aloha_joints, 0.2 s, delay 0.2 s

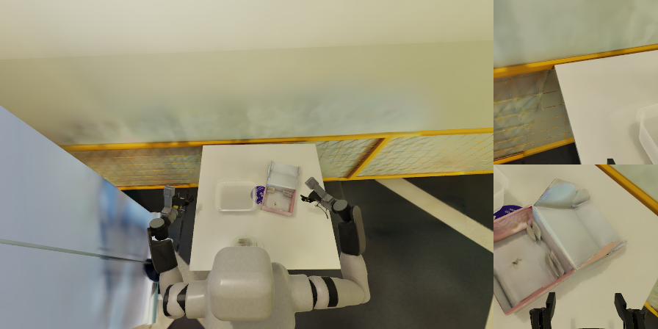R joints -6 46 21 -117 -5 53 65, 437 -331 195, 62 28 -73, 59 -78 21, 70. L joints 8 18 -21 -118 1 54 -41, 465 324 153, 80 -22 -56, -25 -97 2, 70. Camera 39 -3 1227, 49 -1 -87, -5 -100 -1
[0.145, 0.313, -0.373, -2.057, 0.012, 0.943, -0.717, 1.00, -0.108, 0.796, 0.371, -2.047, -0.093, 0.931, 1.132, 1.00]

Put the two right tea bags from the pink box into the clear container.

[0.145, 0.313, -0.373, -2.057, 0.012, 0.943, -0.717, 1.00, 0.103, 0.858, -0.062, -2.043, -0.298, 0.920, 1.069, 1.00]
